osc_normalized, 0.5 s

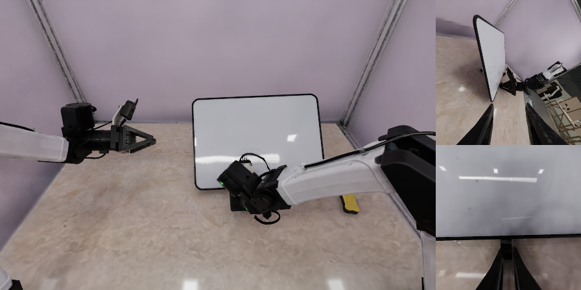R 330 -75 21, 64 4 -77, 6 -100 0, 13. L 397 196 191, 11 -99 -8, -66 -13 74, 48. Camera -86 2 583, 76 0 -65, 0 -100 -1

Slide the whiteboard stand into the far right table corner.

[0.395, -0.198, -0.006, -0.005, -0.001, -0.383, 1.00, 0.000, 0.000, 0.000, 0.000, 0.000, 0.000, -0.02]
